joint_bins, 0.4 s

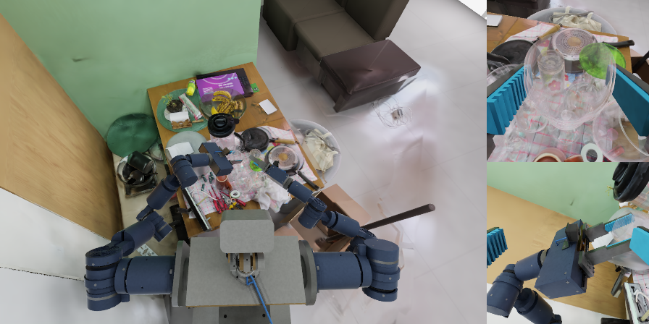R joints 124 -74 28 115 -8 -32 -67, 439 -56 371, 64 77 0, 28 -23 -93, 92. L joints -122 -98 135 -103 -24 75 -1, 518 22 273, 41 -71 -57, -85 -52 4, 56. Camera -85 18 1288, 49 -3 -87, -2 -100 2

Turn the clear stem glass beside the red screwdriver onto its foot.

151 148 101 128 97 130 72 255 137 130 129 132 131 118 134 42
